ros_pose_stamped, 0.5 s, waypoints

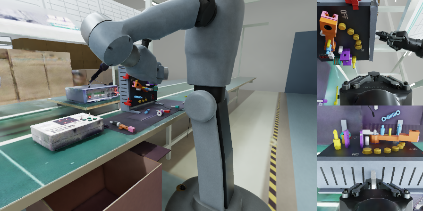R 548 -100 306, 39 1 -92, -3 100 0, 10. L 365 -44 285, 60 -80 5, -4 3 100, 0. Camera -273 801 309, 57 -79 -24, -81 -59 0
right_pose: {position: {x: 0.5479, y: -0.0995, z: 0.3064}, orientation: {x: -0.015, y: 0.980, z: 0.002, w: 0.200}}
right_gripper: {position: 0.0099}
left_pose: {position: {x: 0.3645, y: -0.0439, z: 0.2852}, orientation: {x: 0.657, y: 0.211, z: 0.234, w: 0.685}}
left_gripper: {position: 0.0000}

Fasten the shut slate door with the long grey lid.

right_pose: {position: {x: 0.5447, y: -0.0998, z: 0.2995}, orientation: {x: -0.015, y: 0.963, z: 0.003, w: 0.269}}
right_gripper: {position: 0.0000}
left_pose: {position: {x: 0.3646, y: -0.0439, z: 0.2852}, orientation: {x: 0.657, y: 0.211, z: 0.233, w: 0.685}}
